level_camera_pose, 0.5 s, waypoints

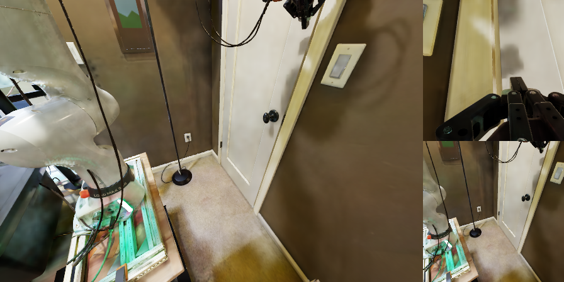R 324 -48 610, 54 74 41, -60 -1 80, 0. Camera 1222, -1 59 81, 100 1 0
R581488402554574541440499580000

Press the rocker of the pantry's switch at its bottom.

R587515372564571531457500590000
